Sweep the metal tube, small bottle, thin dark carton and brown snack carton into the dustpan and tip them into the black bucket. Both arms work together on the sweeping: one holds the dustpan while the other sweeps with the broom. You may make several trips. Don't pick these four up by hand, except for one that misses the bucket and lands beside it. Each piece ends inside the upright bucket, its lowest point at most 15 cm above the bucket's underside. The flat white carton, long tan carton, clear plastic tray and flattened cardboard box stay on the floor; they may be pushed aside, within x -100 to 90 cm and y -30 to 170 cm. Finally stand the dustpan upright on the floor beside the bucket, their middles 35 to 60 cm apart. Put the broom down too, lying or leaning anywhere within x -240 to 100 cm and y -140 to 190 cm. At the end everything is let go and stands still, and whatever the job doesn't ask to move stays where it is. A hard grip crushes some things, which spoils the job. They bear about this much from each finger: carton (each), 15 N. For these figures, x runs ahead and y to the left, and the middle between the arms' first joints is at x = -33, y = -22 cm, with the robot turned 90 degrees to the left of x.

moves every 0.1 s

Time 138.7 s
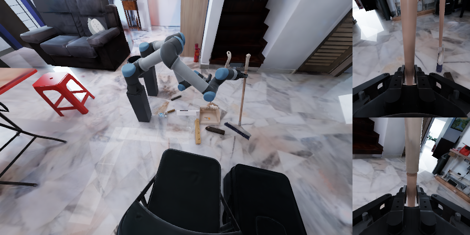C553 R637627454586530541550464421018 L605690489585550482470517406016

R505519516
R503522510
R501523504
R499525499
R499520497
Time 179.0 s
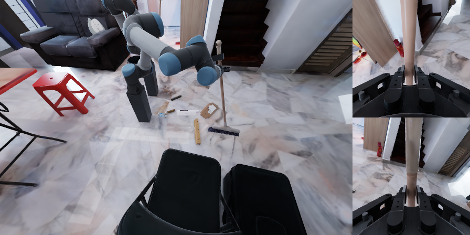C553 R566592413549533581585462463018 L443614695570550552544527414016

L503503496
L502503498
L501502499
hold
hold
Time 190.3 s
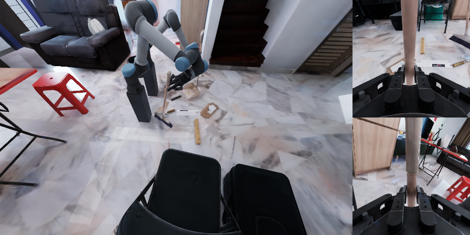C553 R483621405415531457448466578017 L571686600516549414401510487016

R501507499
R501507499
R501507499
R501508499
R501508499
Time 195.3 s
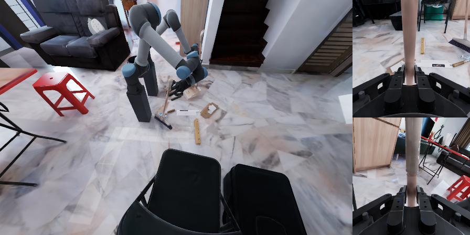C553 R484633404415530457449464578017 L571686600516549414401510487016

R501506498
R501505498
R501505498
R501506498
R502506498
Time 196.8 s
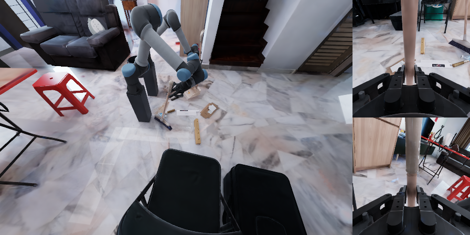C553 R484636403414529457449464578017 L571686600516549414401510487016

R500507499
R500507499
R500507499
R500507499
R500507499
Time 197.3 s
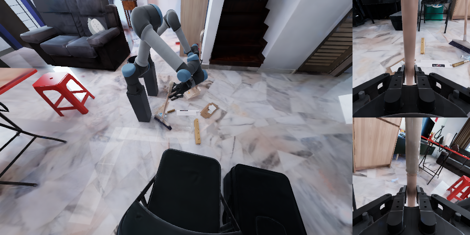C553 R484637403414529457449463578017 L571686600516549414401510487016

R500507499
R500507499
R500507499
R500507499
R500508499
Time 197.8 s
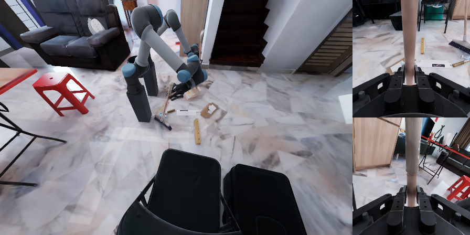C553 R484638403414529457449463578017 L571686600516549414401510487016

R500507499
R500507499
R500507499
R500500500
hold
R500499500
hold
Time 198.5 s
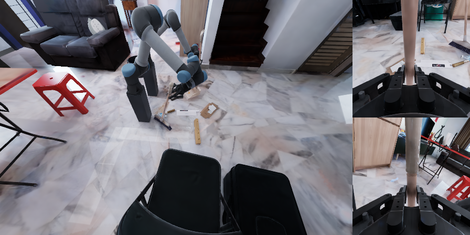C553 R484638403414529457449463578017 L571686600516549414401510487016

hold
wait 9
R500500503
R501499507
R502498513
R503497518
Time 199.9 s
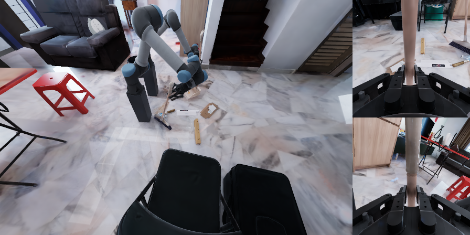C553 R485638404414529458449462578017 L571686600516549414401510487016

R504497522500501499490
R504496522
R504496523
R504496524
R503496525499501499490
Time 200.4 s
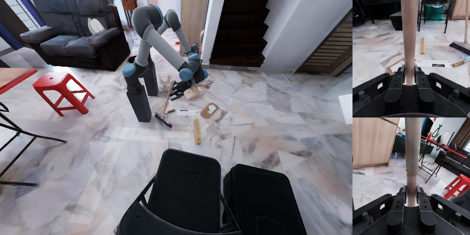C553 R486638411414529459450462578017 L571686600516549414401510487016

R503496525
R503496525
R502495525499501499490
R501495526
R501495526
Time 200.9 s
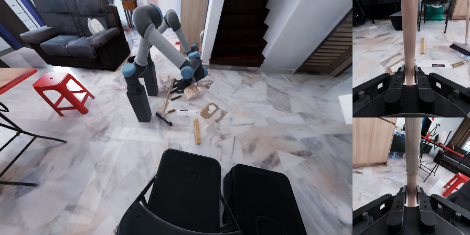C553 R486637418413529460451463579017 L571686600516549414401510487016

R501495526499501499490
R500495526
R499495527499502499490
R499495527
R499495527
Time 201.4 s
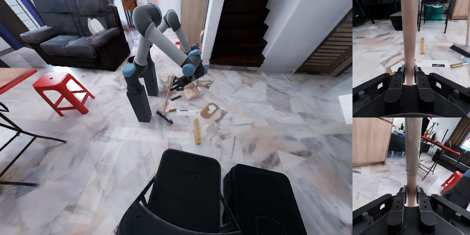C553 R486637425413529461452463580017 L571686600516549414401510487016

R499495527
R499495527499501499490
R498495527
R498495527
R498496527499501499490
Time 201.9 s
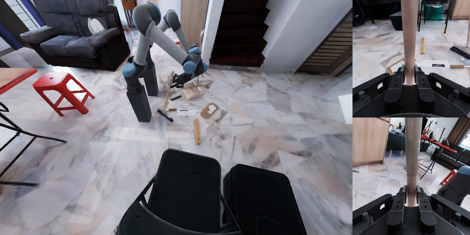C553 R486636433412530462453464581017 L571686600516549414401510487016

R497496527
R497496527499502499490
R497496527
R497496527
R497496527
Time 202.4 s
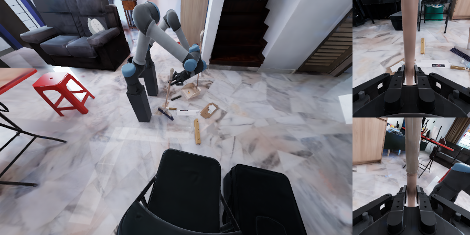C553 R486635440412530463454465582017 L571686600516549414401510487016

R497496527499502499490
R497496527
R497496521
R498496521
R498496522
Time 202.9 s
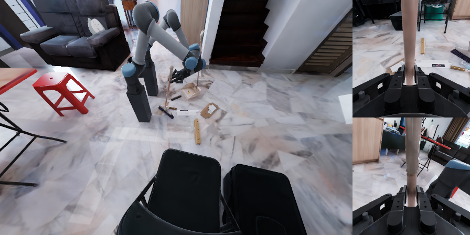C553 R485635447411530465455466583017 L571686600516549414401510487016

R498496524500501499490
R498495525
R498495526499502499490
R498495520
R499496520
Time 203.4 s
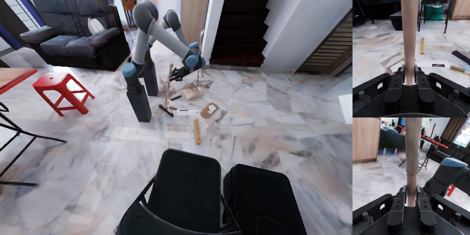C553 R484634453411530466457466583017 L571686600516549414401510487016

R499496521
R499496523499501499490
R499496525
R499496526499502498490
R499496526
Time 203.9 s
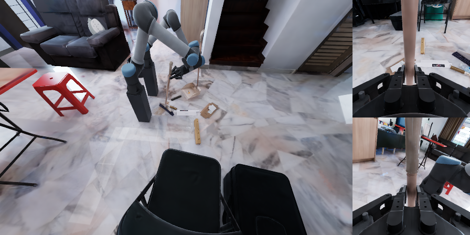C553 R484634460411530467458466584017 L571686600516549414401510487016

R500496526
R500496525500502499490
R500496523
R500497522
R500497520499502499490
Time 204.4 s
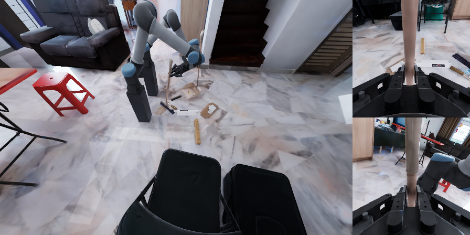C553 R484633466410531469459467585017 L571686600516549414401510487016

R500498517
R500499515
R500499514
R500499513
R500500512
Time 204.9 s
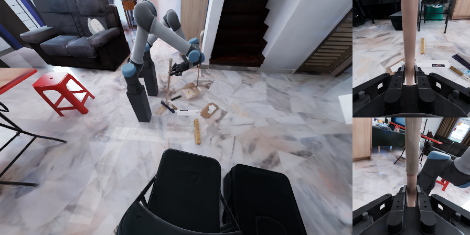C553 R484633471410531470460468586017 L571686600516549414401510487016

R501500511500501500490
R501500510
R501500510
R500500509
R500499509
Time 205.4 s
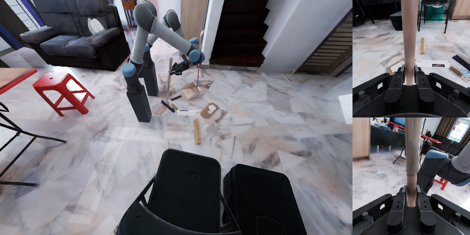C553 R484633473410531471461468586017 L571686600516549414401510487016

R500499508
R500499507
R500500506
R500500506
R500500506
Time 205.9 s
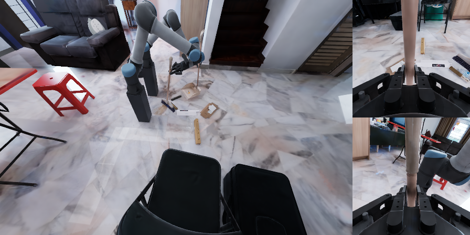C553 R484633475410531471461468586017 L571686600516549414401510487016

R500500506
R500500506500501500490
R500500506
R500500506
R500500506
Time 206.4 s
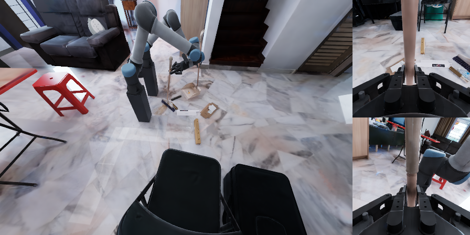C553 R484633476409531472462467586017 L571686600516549414401510487016

R500499506
R500499505
R500499504
R500500503
R500500502
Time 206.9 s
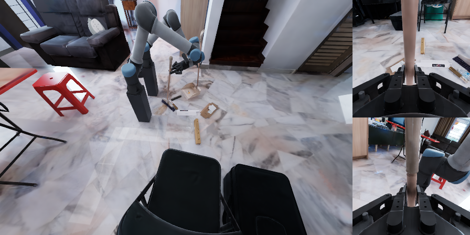C553 R484633477409531472462467587017 L571686600516549414401510487016

hold
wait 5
R494500503500502500490 L503501495
R489500506500503500490 L505503489
R488500506500504500490 L505503489
R485500508500505500490 L507504485500499500490
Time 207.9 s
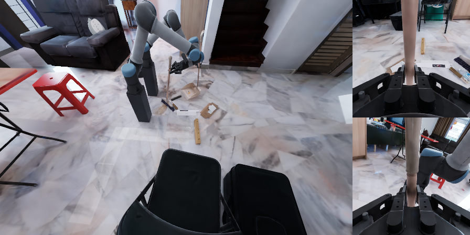C553 R483633479409531473463467587017 L572686598516549414401509487016

R484499510500506500490 L507505482
R482499511500506500490 L508505480
R481499513500507500490 L509506478500499499490
R480499513500507500490 L510506477
R482500511500506500490 L509505480
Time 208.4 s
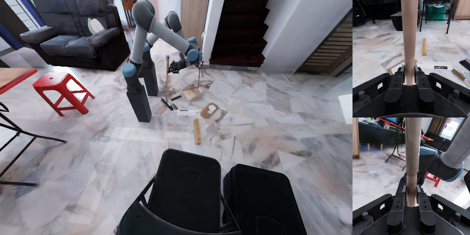C553 R478633482407531479469467589017 L574687593517549415402510486016

R485500514500506500490 L509505480500499499490
R488500516500506500490 L508505479
R490500519500507499490 L509506478
R491500521500507499490 L509506477500498499490
R491499523500507499490 L510506476
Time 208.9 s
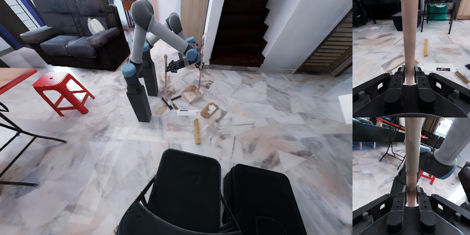C553 R475633487406531485475467591017 L577689587519549415402511485016

R493499519500506499490 L508505480
R498500518501505500490 L507504484
R503501517501504500490 L505504487
R507501516501503500490 L504503490
R509502515 L504503491
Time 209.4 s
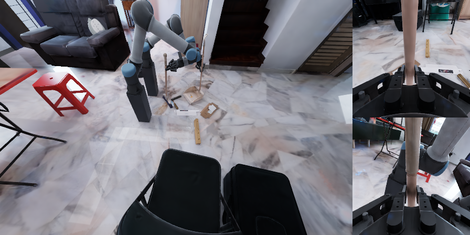C553 R474633493405531490479467592017 L578689582520549415402511483016

R510502514 L503503492
R510502513501502500490 L503502493
R509502512 L503502493
R508502510 L502502494
R508502508 L502502496
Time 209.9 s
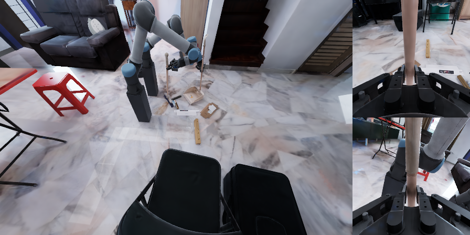C553 R477634497405531492481466592017 L579690580520549415402511483016

R508502506 L501502497
R508501505 L501502498
R508501504 L501501498
R507501504 L501501498
R507501503501501500490
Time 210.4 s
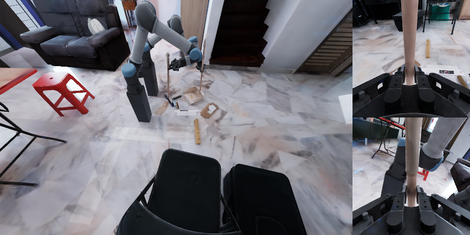C553 R480634498405531492481466592017 L579690580520549415402511483016

R506501503
R506501502
R505501502
R505501502
R504501502
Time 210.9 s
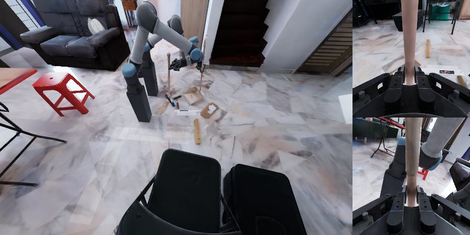C553 R481634499405531493482465592017 L580690580520549415402511484016

R504501502
R504501502
R504501502
R504501502
R503501501
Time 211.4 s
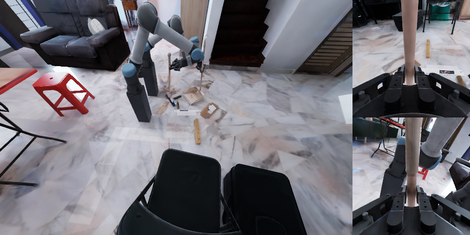C553 R482635499405531493482465592017 L580690580520549415402511483016

R503501501
R503501501
R503501501
R503501501
R502500501
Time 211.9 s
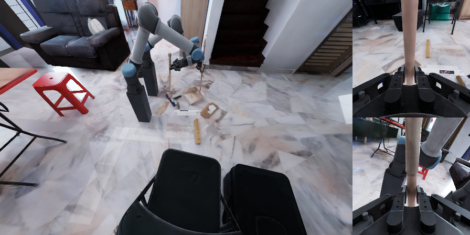C553 R483635500405531493482465592017 L580690580520549415402511484016

hold
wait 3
R503501495501498501490
R506502490501497501490
R508502486502496501490
R510503483502494501490
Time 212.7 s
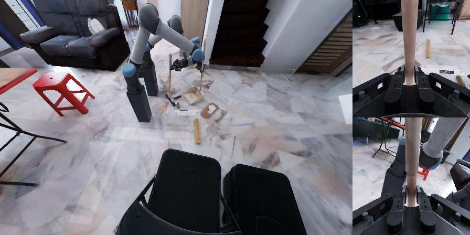C553 R485635498405530491480464591017 L580690580520549415402511484016

R512503481502493501490
R513503479501492501490
R514503478501492501490
R515503478501492501490
R515503478501492501490
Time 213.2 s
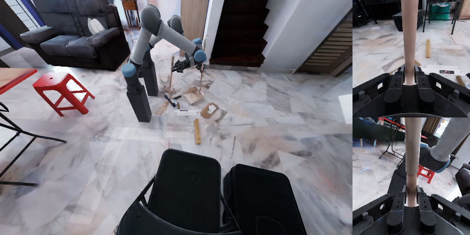C553 R488636493406530484473463589017 L579690580520549415402511483016

R512502482501493500490
R514502484501492500490
R516502486501491500490
R519502486501490500490
R521502487501489500490
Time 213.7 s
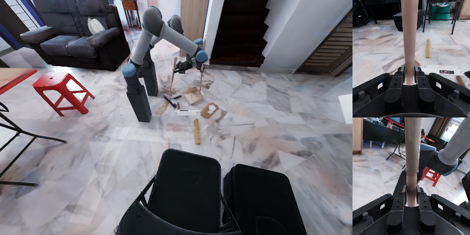C553 R493637488407530476466462586017 L579690580520549415402511483016

R522501487501489500490
R520501489500489500490
R521501493500490501490
R521501497500490501490
R522500501500490501490
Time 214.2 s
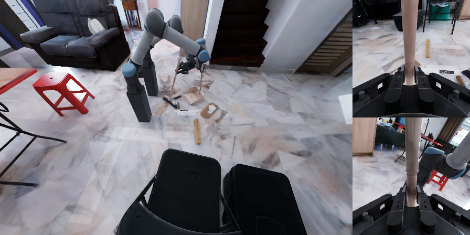C553 R499637486410529467457462582017 L579690580520549415402511483016

R523500503500489500490
R524500505500489500490
R524500505500489500490
R521500505500491500490
R520500506500492500490
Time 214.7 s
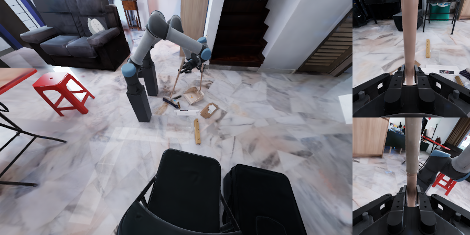C553 R506637487415529457448462577017 L579690580520549415402511483016

R519500508500492500490
R520500510500492500490
R520500511501492500490
R521500512501492500490
R521500512501492500490
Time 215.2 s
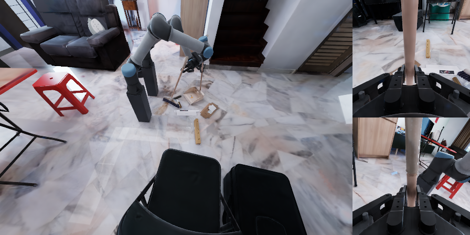C553 R512637490418530451442462572017 L579690580520549415402511483016

R521500512500493500490
R518500510500494500490
R516500510500494500490
R514500509500495500490
R513500509500496500490
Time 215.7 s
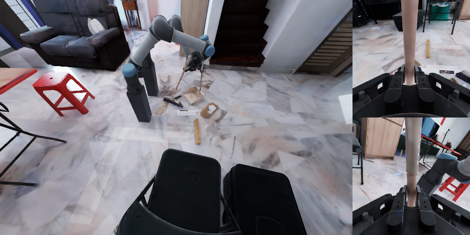C553 R517637494422530446438462568017 L579690580520549415402511483016

R512500509500496501490
R511500509500497501490
R510500508500497501490
R510500507
R509500506500497500490
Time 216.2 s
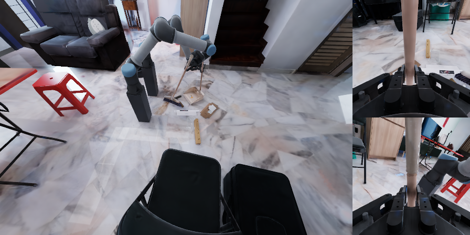C553 R521637496423529443436461566017 L579690580520549415402511483016

R508501506
R507501505
R506500505
R506500504500498500490
R505500503
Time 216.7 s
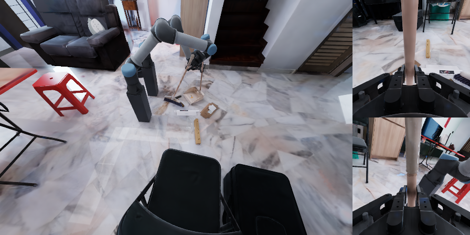C553 R523637498424530442435462565017 L579690580520549415402511483016

R505500503
R504500502
R503500502
R503500502
R503500502500499500490
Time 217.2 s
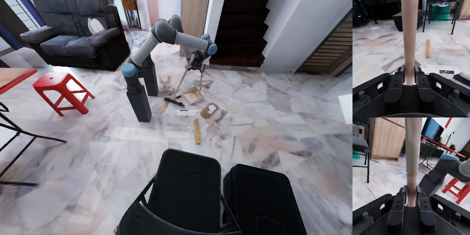C553 R524637499425530441434462565017 L579690580520549415402511483016

R503500502
R503500502
R503500502
R503500503500499500490
R503500503
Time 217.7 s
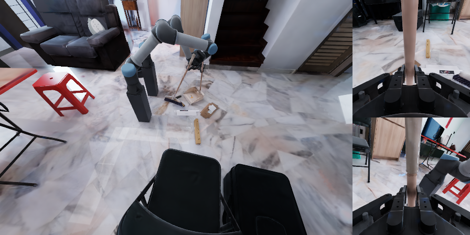C553 R525637500425530441434462564017 L579690580520549415402511483016

R503500503
R503500502
R503500501
R502501501
hold
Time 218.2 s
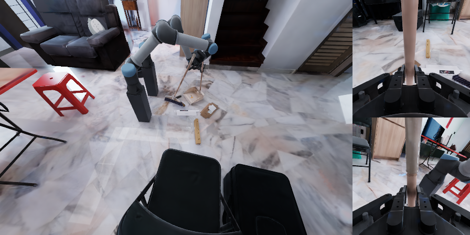C553 R526637500426530440433462564017 L579690580520549415402511483016

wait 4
R496500495500502500490 L497501500
R491500491500504500490 L494501499
R489500490500505500490 L493502499
R486499487500507500490 L493502498500501500490
R484498486500509500490 L493502498
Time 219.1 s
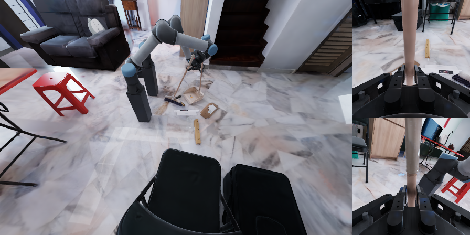C553 R523638499423529443436461566017 L578691580520549415402511484016

R483498484500510499490 L493502498501502499490
R481497483501511499490 L493503497
R481497483501511499490 L493503497
R482497484500510499490 L493503497500502500490
R481497484500511499490 L495504497
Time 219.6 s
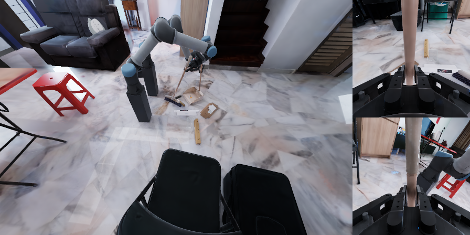C553 R518638494418529451443461572017 L576692579519549415402511485016

R480498485500511499490 L496504498
R480498485500512499490 L497505498
R479498485500512499490 L498506498
R479498484500512499490 L498507499
R479498485500512499490 L498508499
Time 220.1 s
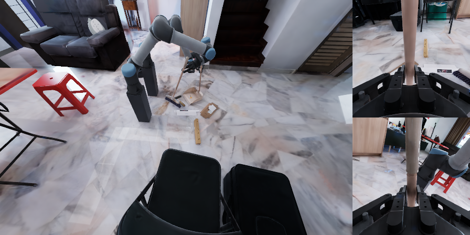C553 R513638490413530461451461578017 L576692579518549415402512486016

R478498485500513499490 L498508499
R478498486500513500490 L499508499
R477498487500514500490 L499508499
R477497487500514500490 L500508499
R478497488500514499490 L500507499
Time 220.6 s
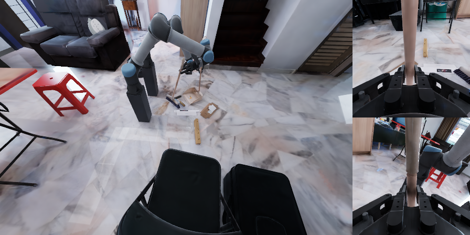C553 R507638486409529472462461584017 L576693579518549415402511486016

R485498491500516499490 L500506499
R492498495500517499490 L500505499
R502498500500513499490 L500505499
R510498504500509499490 L500504499
R516498506500505499490 L500503499
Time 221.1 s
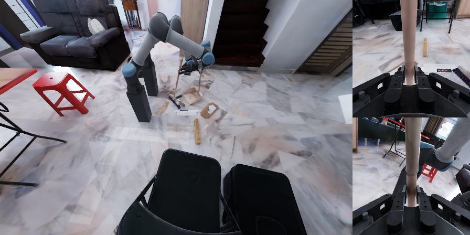C553 R505638485406530485474461588017 L576694579518549415402511486016

R519499508 L500502500
R521499509500500500490
R522500509
R520500509
R520500509500498500490
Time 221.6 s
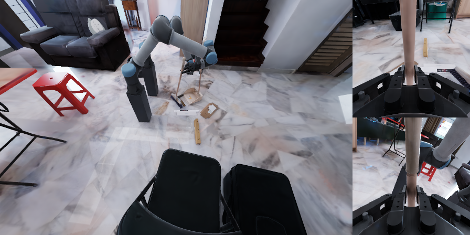C553 R511637488406530486474461589017 L576694579518549415402511486016

R520500510
R520500511500497500490
R520500511500497500490
R519500510500497500490
R517500510
